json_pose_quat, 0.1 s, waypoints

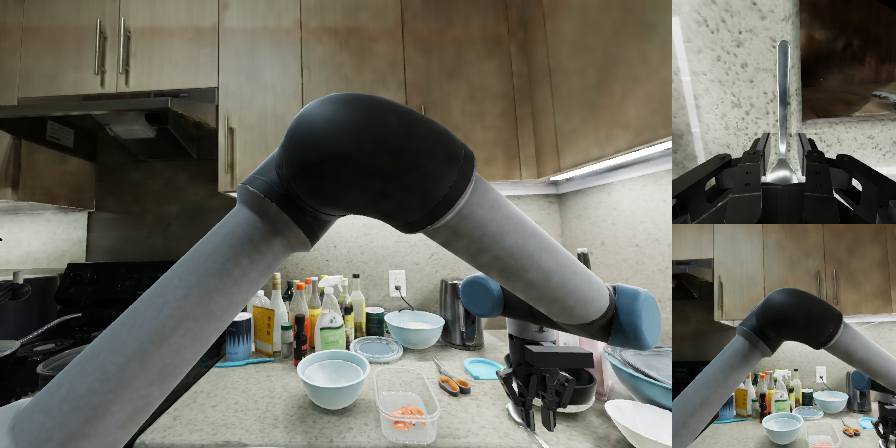R 683 -302 49, 0 0 -100, -44 90 0, 26. Camera 62 -241 398, 85 53 7, 53 -85 -3
{"arm": {"position": [0.683, -0.302, 0.049], "rotation": [0.003, 0.228, -0.974, 0.000], "gripper": 0.026}}

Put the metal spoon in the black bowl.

{"arm": {"position": [0.685, -0.303, 0.035], "rotation": [0.002, 0.225, -0.974, 0.000]}}
